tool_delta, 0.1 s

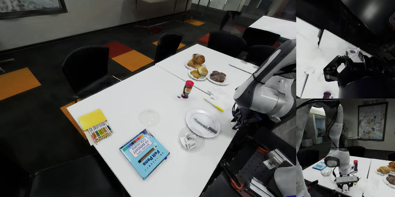R 531 595 421, 1 100 1, -30 1 -95, 48. Camera 607, 5 71 70, 100 -8 0

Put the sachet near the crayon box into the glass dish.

R496503490500500500493
